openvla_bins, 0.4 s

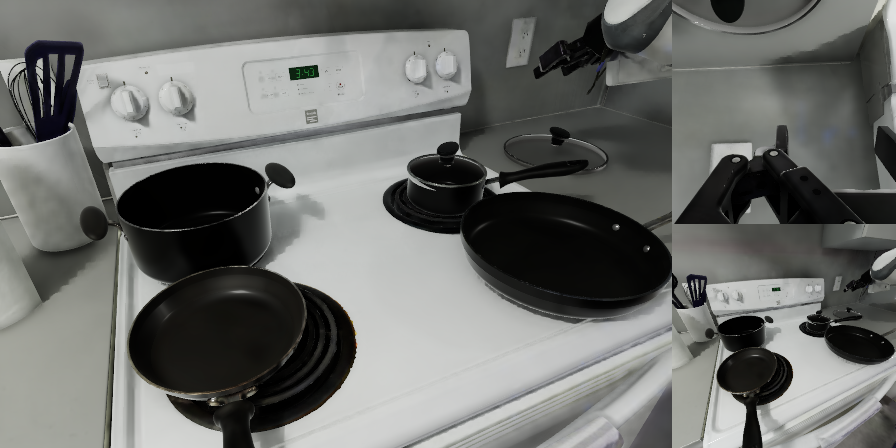R 431 -304 834, -25 14 96, -94 19 -27, 66. Camera 398, -2 -85 -53

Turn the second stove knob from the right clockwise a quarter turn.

83 126 118 138 122 131 168
